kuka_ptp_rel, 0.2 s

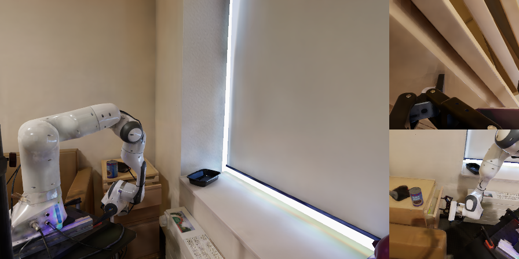R joints -22 74 20 -113 140 109 -78, 589 165 -88, 85 49 -19, 41 -40 82, 86. Camera -374 -823 518, 88 45 -12, 46 -89 2

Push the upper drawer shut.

PTP_REL {A1 0.28, A2 1.41, A3 1.50, A4 1.88, A5 1.07, A6 0.69, A7 -0.17}
